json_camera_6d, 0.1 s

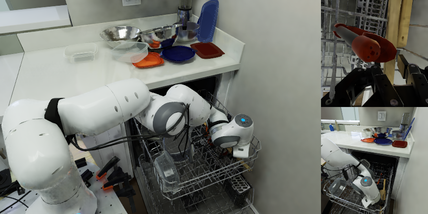R 408 266 1092, 21 62 76, 82 -54 22, 33. Camera 547, -1 -77 -64
{"arm": {"position": [0.408, 0.266, 1.092], "rotation": [-0.540, -0.572, 0.617, 0.816, -0.536, 0.218], "gripper": 0.033}}

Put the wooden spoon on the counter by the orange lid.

{"arm": {"position": [0.414, 0.275, 1.101], "rotation": [-0.532, -0.561, 0.634, 0.818, -0.534, 0.214], "gripper": 0.033}}
